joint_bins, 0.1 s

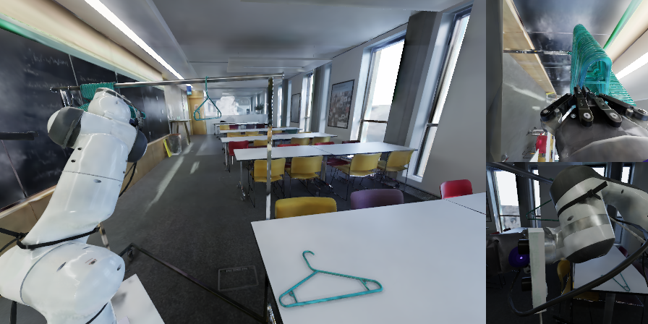R joints 29 34 61 -74 90 172 -30, 278 821 643, -6 100 2, -2 -3 100, 9. Camera 54 -458 683, 70 65 -28, 67 -74 -3

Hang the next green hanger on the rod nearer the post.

127 127 128 127 128 127 128 0
